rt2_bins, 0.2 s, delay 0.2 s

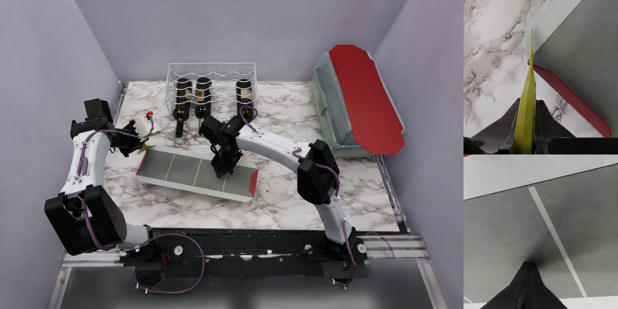R 245 77 82, 6 10 -99, -52 -85 -12, 0. L 327 355 149, 47 -37 -80, -84 -47 -28, 7. Camera -110 43 852, 49 -1 -87, -1 -100 0

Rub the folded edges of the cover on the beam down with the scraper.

0 128 128 128 128 128 129 255 117 130 128 127 130 129 255
